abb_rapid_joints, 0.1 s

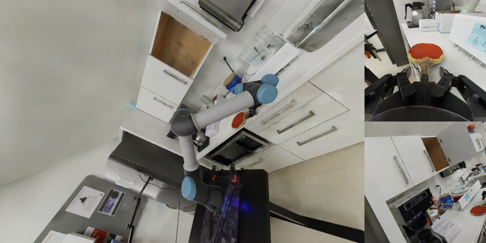R joints -231 -39 74 -72 -51 -155, 577 -252 44, 10 88 -47, 99 -11 0, 70. Camera -50 -759 571, 51 85 -16, 31 -36 -88
MoveAbsJ [-230.9,-39.2,74.1,-72.2,-50.8,-154.5], vmax, fine, tool0;
g_MoveTo 69.7;

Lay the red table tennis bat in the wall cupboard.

MoveAbsJ [-230.9,-38.7,74.2,-72.7,-50.8,-154.5], vmax, fine, tool0;
g_MoveTo 70.1;
